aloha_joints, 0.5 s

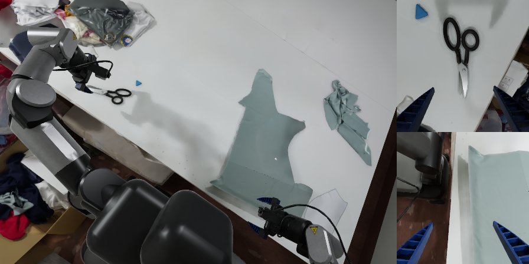R joints -65 -118 77 -116 50 -62 -3, 233 -338 154, -4 41 -91, 100 9 -1, 101. L joints -70 97 -93 -53 -50 -73 14, 308 594 121, 5 -13 -99, -93 -36 0, 101. Camera 124 84 1019, 29 -2 -96, 54 -82 18
[-1.225, 1.700, -1.626, -0.929, -0.872, -1.269, 0.252, 0.99, -1.127, -2.053, 1.338, -2.032, 0.870, -1.074, -0.051, 0.99]

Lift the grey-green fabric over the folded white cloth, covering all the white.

done
